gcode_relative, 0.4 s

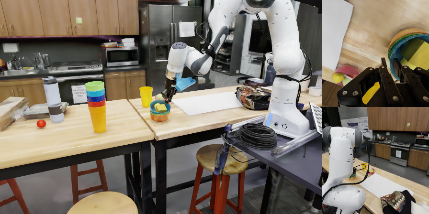R 443 382 105, 35 -5 -94, -24 96 -14, 22. Camera -532 1053 510, 79 -50 -35, -54 -84 -1

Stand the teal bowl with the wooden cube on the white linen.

G91 G1 X0.2 Y0.4 Z0.3 A0.0 B0.0 C0.0 S21.9
